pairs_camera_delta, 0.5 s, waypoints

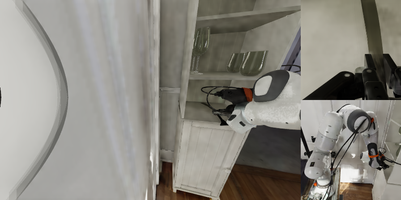R 388 72 562, 0 12 99, 100 -3 1, 15. Camera 704, -3 -92 -38

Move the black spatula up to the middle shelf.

position x=-51 y=+35 z=-169 rotation rx=+4.4 ry=+6.9 rz=+2.3 grip=-15
